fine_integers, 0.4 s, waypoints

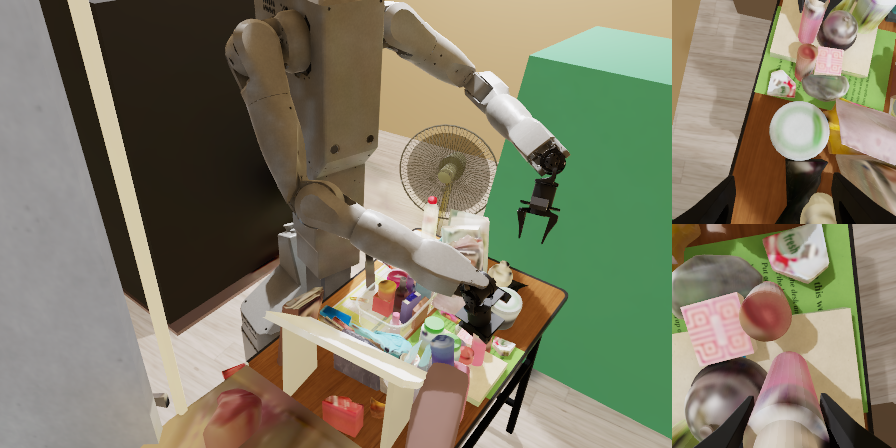R 628 79 115, -5 29 -95, 99 15 -1, 38. L 545 315 291, 28 -47 -84, -86 -51 0, 57. Base. Camera 1284 -784 1165, -70 44 -57, 54 84 0
62836,7856,11504,-18912,-21903,-2784,3782,54509,31493,29145,24058,-13633,7141,5681,0,0,0

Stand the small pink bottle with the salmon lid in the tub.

62857,8228,16956,-18876,-21885,-2847,2920,54509,31504,29134,24062,-13629,7137,5760,-22,-15,0
